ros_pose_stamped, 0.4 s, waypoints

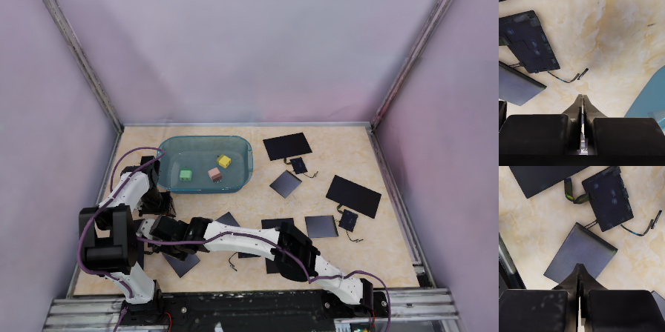R 165 255 50, 15 53 -83, 96 -27 0, 0. L 296 284 53, -1 0 -100, 100 0 -1, 0. Camera -127 43 949, 57 -3 -82, -3 -100 2
right_pose: {position: {x: 0.1650, y: 0.2545, z: 0.0496}, orientation: {x: -0.764, y: -0.578, z: -0.232, w: 0.172}}
right_gripper: {position: 0.0000}
left_pose: {position: {x: 0.2962, y: 0.2840, z: 0.0535}, orientation: {x: -0.708, y: -0.707, z: 0.005, w: 0.002}}
left_gripper: {position: 0.0000}

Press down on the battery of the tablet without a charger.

right_pose: {position: {x: 0.1652, y: 0.2543, z: 0.0304}, orientation: {x: -0.764, y: -0.576, z: -0.232, w: 0.174}}
left_pose: {position: {x: 0.2927, y: 0.2791, z: 0.0431}, orientation: {x: -0.708, y: -0.706, z: 0.006, w: 0.001}}
